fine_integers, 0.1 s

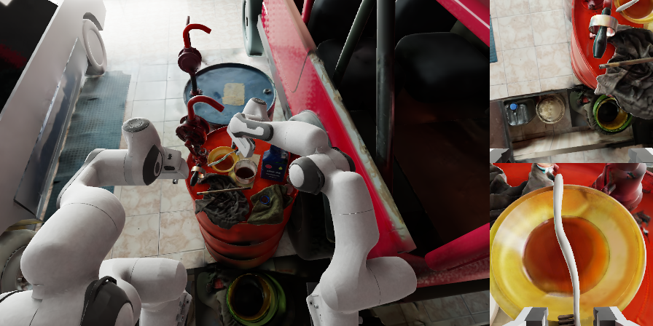R 651 68 64, -23 35 -91, 88 48 -3, 30. L 330 314 297, -1 0 -100, 1 -100 0, 78. Camera -144 34 1101, 57 -1 -82, 1 -100 2
65068,6787,6416,-14010,-23517,-2666,2975,32994,31359,29666,31393,191,-230,7800

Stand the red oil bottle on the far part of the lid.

65112,6835,8018,-14005,-23526,-2680,3174,32994,31358,29666,31393,191,-230,7800
